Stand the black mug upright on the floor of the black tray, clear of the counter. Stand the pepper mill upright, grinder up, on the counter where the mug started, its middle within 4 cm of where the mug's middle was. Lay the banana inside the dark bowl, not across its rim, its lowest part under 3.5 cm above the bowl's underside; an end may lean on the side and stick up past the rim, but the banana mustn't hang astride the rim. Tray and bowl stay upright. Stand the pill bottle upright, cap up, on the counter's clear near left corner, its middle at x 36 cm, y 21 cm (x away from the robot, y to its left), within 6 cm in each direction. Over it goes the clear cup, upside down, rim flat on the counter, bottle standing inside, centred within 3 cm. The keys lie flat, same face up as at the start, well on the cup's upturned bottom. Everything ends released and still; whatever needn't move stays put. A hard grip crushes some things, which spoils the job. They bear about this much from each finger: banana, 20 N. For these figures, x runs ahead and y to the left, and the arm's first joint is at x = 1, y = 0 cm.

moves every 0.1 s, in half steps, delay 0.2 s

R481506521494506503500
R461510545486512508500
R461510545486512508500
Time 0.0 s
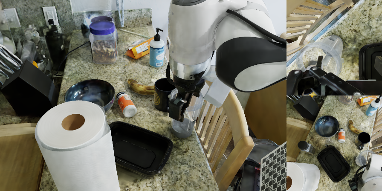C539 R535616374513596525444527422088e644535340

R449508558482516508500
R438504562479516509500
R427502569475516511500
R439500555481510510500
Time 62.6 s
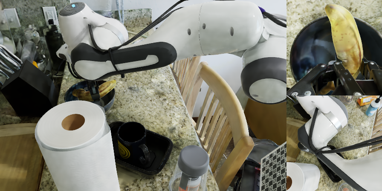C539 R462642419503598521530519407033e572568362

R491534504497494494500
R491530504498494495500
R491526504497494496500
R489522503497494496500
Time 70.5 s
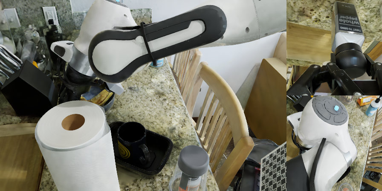C539 R446622368453586481537500407050e592548357

R541452525502514497490
R535472511502510497490
R531488506502508497490
R529494505502506497490
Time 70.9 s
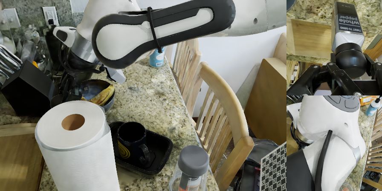C539 R447614372451585483532500405050e595546357

R529496505502506497490
R528494504502504497490
R523492504
R517494503
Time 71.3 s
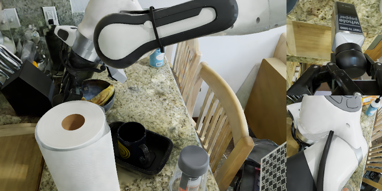C539 R449614372451586484531500405050e596545356

R509496500
hold
R498504499
R496504500
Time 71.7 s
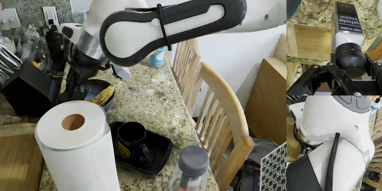C539 R452612373452586485530500405050e599544356

R493502501
R493500501
R493500501
R493500501
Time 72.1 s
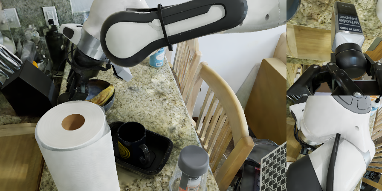C539 R452613373452586485530500405050e599544356

R493500501
R493500501
R493500501
R513484519502506501490
R531470535502514501490
R553462553500520500490
R572460559499522502490
R589464559500522500490
R601478557500520500490
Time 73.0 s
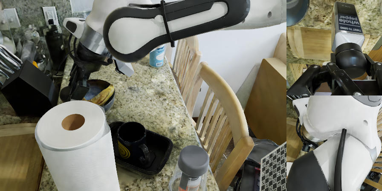C539 R454610378451586489524501403050e601543356

R605486554498520499490
R606494552497520501490
R582498534499516502490
R580502533501514503490
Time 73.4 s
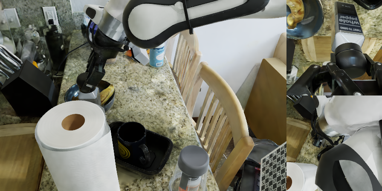C539 R465606388451587493514500401050e610539356

R582504534501514503490
R590506544501516503490
R573504534501514503490
R577504534503514504490
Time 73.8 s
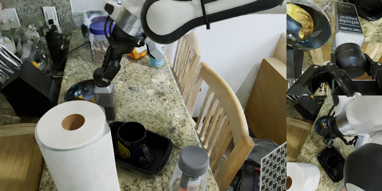C539 R475606394451587496508500400050e618537356

R582506534503514504490
R591510542503516504490
R575506530500512504490
R576508531500512504490
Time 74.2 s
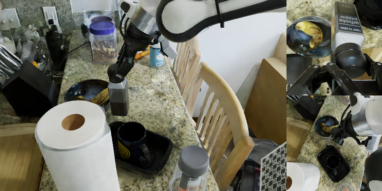C539 R484607401451587499502500400050e624535355

R580508533503512504490
R589512538503514504490
R571508528503510504490
R576510529503512504490
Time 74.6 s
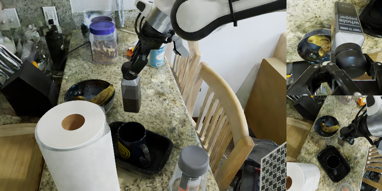C539 R494609407452588502496499400050e631534354

R578512532503514504490
R589516538503516504490
R569512527502512505490
R572516527502514505490
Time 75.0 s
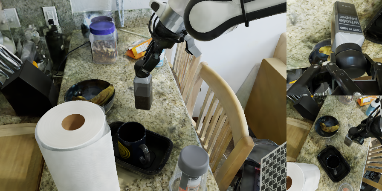C539 R504611413452588504490499400050e637534354

R572520527503514504490
R575524530504516505490
R566520526504514505490
R556522518504514505490
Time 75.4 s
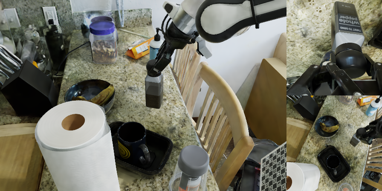C539 R513614419453588507484499401050e642534352

R546522512503512504490
R538522510503512504490
R532518509504510505490
R530514508504510505490
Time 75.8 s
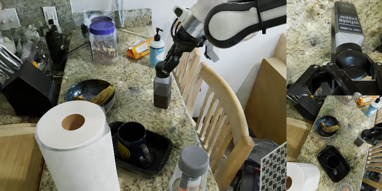C539 R520618422453588510478499403050e645534351

R527510506504508505490
R521510503504506505490
R518510501504504505490
R514512499503504504490
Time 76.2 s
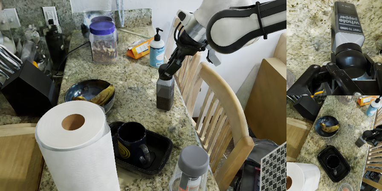C539 R522621424454588512474499403050e646534351

R513510501503504504490
R512506500503504504490
R509502500503502506490
R509502500503502504490
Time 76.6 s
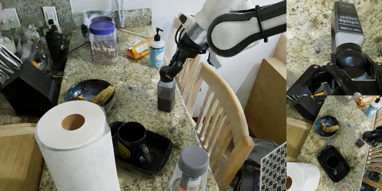C539 R523623424454588512474499404050e646534351

R510502499
R508502498
R508502498
R508502498
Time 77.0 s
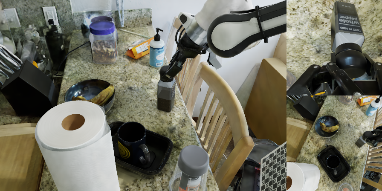C539 R523623424453587513473500404050e646535351

R508502498
R506502497
R505502498
hold
